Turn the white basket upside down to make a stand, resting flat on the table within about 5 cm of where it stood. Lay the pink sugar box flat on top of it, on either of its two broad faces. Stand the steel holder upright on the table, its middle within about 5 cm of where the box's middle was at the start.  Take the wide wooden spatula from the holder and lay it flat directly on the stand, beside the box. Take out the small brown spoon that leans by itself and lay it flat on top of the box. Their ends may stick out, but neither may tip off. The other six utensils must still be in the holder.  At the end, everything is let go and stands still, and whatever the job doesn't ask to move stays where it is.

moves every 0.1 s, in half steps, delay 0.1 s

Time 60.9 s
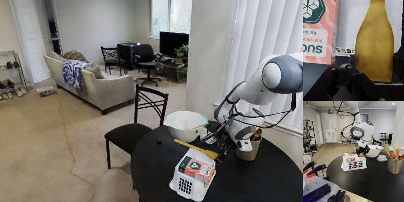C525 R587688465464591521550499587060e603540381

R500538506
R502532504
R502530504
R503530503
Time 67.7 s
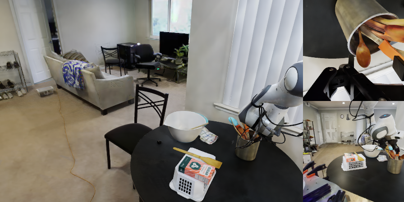C525 R659667502517579559434465566065e627548386

R546526551509474476495
R537528548506480481495
R527530544505484486500
R519528542504486487500
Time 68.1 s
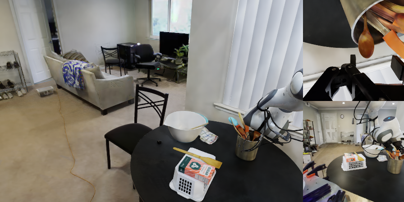C525 R666668508518575563425469558060e634554387

R514526538505486488500
R514526532504486490500
R514526529502488489500
R517526526502488489500
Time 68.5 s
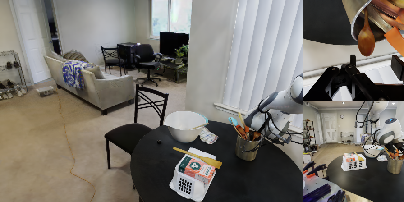C525 R668669511518574565422470555060e636558388

R514524526502488489500
R511524521501490490500
R506522517501492493500
R503520514501492493500
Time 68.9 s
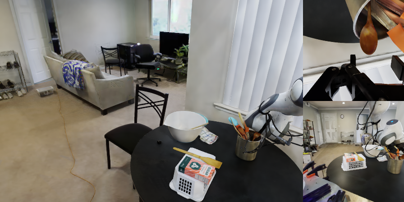C525 R671670513518573566421471554060e637561389

R500518511500492492500
R500518508498492493500
R500518508498492493500
R499516507500492494500
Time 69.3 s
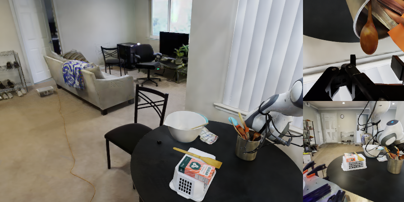C525 R671671514518572567420471553060e637562389

R500514506498494496500
R503508503
R501500501
hold
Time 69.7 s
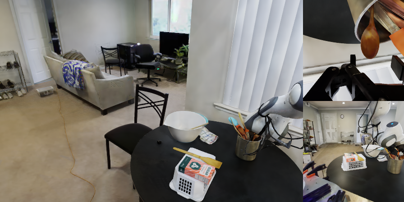C525 R671673515518572567418473551060e638565389

R500496500
hold
hold
R498500496
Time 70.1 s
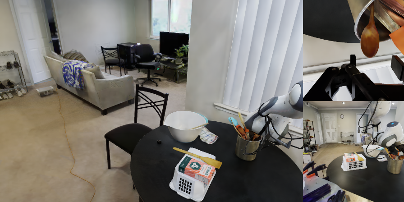C525 R671673515518572567418473551060e638565389

R498500496
R498500496
R498500496
R498500496
R498500496
R498500496
R498500496
R498500496
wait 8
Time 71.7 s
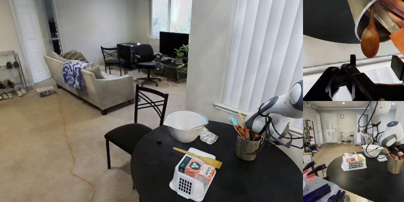C525 R671673515518572567418474551060e637564389

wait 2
R502510515499506499500
R503520530494512497500
R507532545491518498500
R503538565494520495500
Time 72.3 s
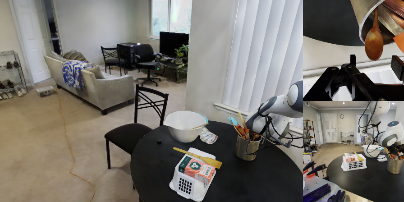C525 R672674514519575563419476554060e635565390

R496542572500512494500
R494548571505506494500
R495546561508502497500
R502540551508502497500
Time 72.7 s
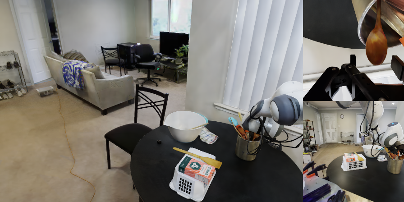C525 R673679519524578558423480560060e625573393

R499524543508500500495
R492512539508500500495
R486506533508500500492
R486504527507500501495
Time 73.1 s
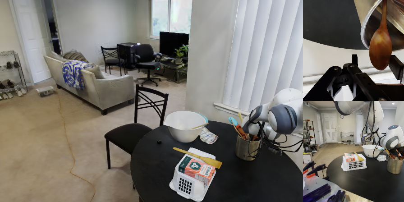C525 R675682522525578558423480560054e626581393

R487504523506500500460
R485506522506500500460
R487502520506500500460
R488498519506498500463
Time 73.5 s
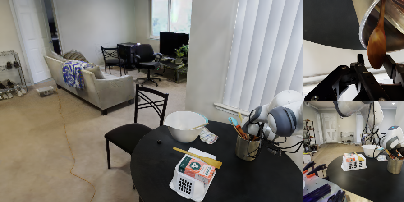C525 R675683523525577558423479561033e626583393

R491494516504498498473
R498490511504500498482
R502492504501500499491
R501494501500500500492
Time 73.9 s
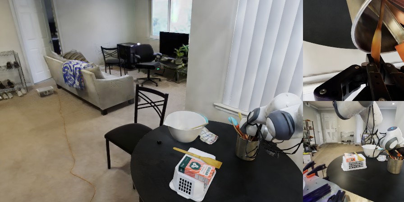C525 R673683525525576560423478560008e625586393

R501496499500500500492
R503498497500500500492
R503498497
R503498497
R503498497
R503498497
R503484497
R501468496
R500428497
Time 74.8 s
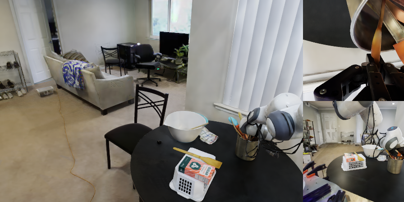C525 R673682526525576561423478560008e625584393

R500392494
R497368492
R492358485
R486360476492498500493
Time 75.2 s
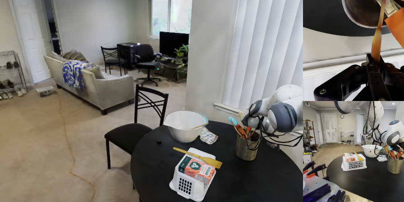C525 R675668528526573563423476560008e625576393

R485366469490498502493
R483370465490498502493
R482372464490498502493
R464400448491502510493
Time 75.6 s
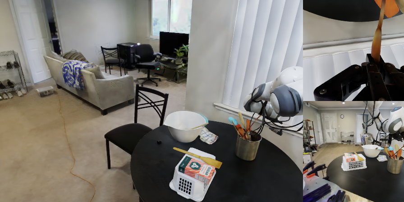C525 R675646529526573563424476560008e622560391

R443428432491508519493e474378452
R441460429491510522493
R427484419490514529493
R419498414490516534493
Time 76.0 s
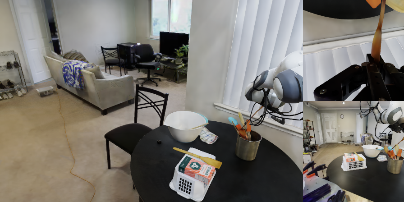C525 R669633524523575562429470564008e618546386

R426502424491514530493
R420504421491516533493
R416506417490518537493
R423506427491516533493
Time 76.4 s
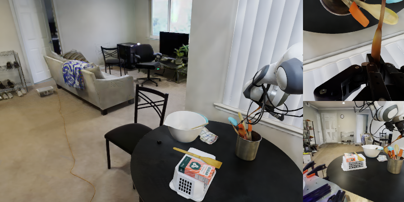C525 R662634517518579559438462569008e616539382

R421506424492518536493
R418506421490520537493
R426506427491518533493
R421506424491518533493
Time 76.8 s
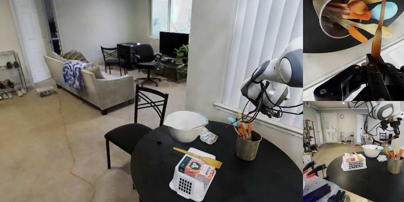C525 R651636508510583555455455577008e614532377

R416508420490520534493
R423508427490518532493
R421508424489518533493
R418510421487520534493
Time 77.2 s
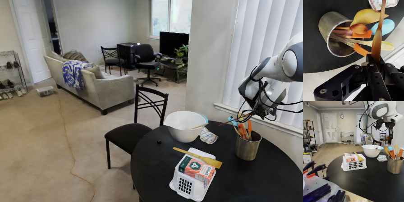C525 R642638500503586551470452582008e612527373

R423510427488518530493
R422510425487520532493
R419512423487520532493
R423510427487520532493
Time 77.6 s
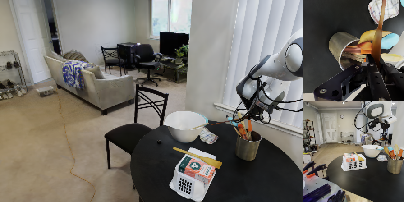C525 R633641493496588548484452586008e611524370

R421512424486520530493
R419512423486522530493
R422512425484520529493
R418514424484520529493
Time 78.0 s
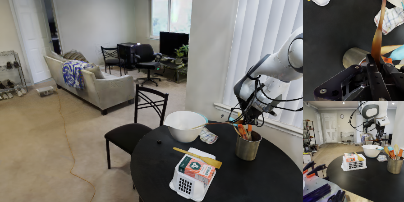C525 R622645483488590543502457590008e610521367

R419514423483522528493
R422514425483522528493
R421516424481522526493
R419516423481522526493
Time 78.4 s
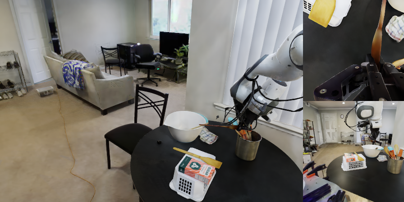C525 R613649476482591538515465592008e608519364

R421516424480522525493
R419518423481522523493
R421520424480522522493
R423520427480522522493
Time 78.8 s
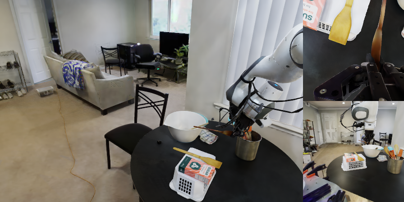C525 R602653467476592532529476592008e606518363

R440512442484516518493
R450508448486514515493
R456506454486514512493
R459504456488512510493
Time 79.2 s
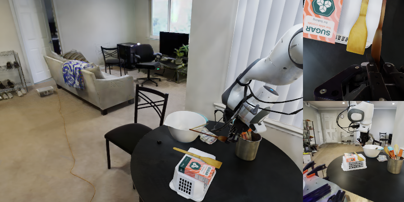C525 R594657460472592527539485591008e604518362

R460504461489510509493
R465502465491508510493
R469500469492508509493
R472498471493506507493
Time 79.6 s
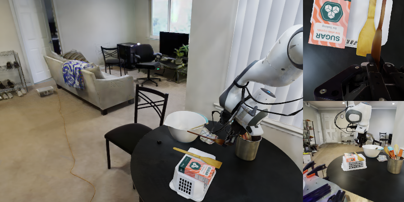C525 R590659456471592524544490589008e603518361

R475498474493506507493
R473498473493506507493
R473500473493506507493
R478498477495504506493
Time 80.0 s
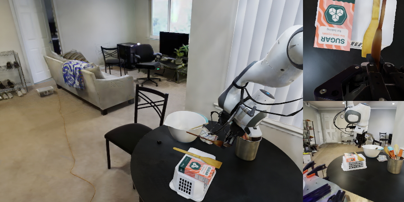C525 R587660454469592523547494588008e603518361

R482496481496502504493
R487494485
R488492486
R488492486
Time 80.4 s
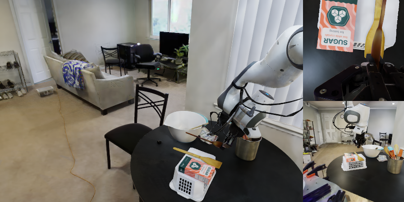C525 R587661453469592522547495588008e602518361

R488492486
R490492488
R494492489
R495494493
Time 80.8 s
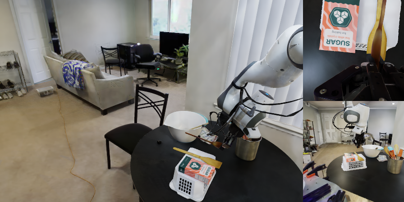C525 R585660452468592522548496588008e602517361

R498496496
hold
hold
hold
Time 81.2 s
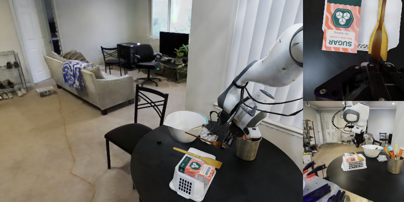C525 R585660451468592522548496588008e603517360

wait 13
R487510493507496490493
R474518484515492478493
R464530475519490471493
R456540465520488467493
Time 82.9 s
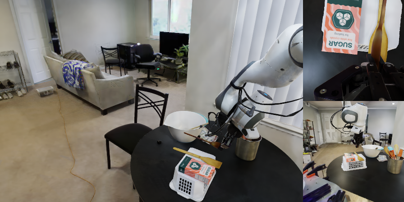C525 R583660451471593524547492588008e601517360

R460552463519488468493
R468560467517490470493
R484570479516490474493
R498574493512492478493
